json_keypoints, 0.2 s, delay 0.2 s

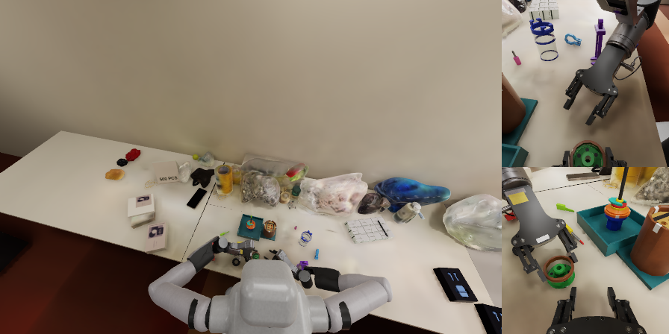R 308 -61 37, 58 67 -47, 75 -66 0, 45. L 301 22 38, -3 -77 -63, -100 4 0, 53. Camera -42 72 1269, 65 -1 -76, 0 -100 2
{"right": {"points": [238.3, -140.9, 93.6, 283.2, -39.5, 37.4, 332.1, -82.0, 37.1]}, "left": {"points": [305.1, 114.3, 113.9, 264.8, 23.1, 37.8, 337.8, 20.2, 37.8]}}

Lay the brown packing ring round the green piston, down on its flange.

{"right": {"points": [238.3, -140.8, 93.6, 283.5, -39.7, 37.4, 331.8, -81.7, 37.2]}, "left": {"points": [304.6, 113.2, 104.8, 267.0, 22.4, 28.0, 334.8, 19.7, 28.0]}}
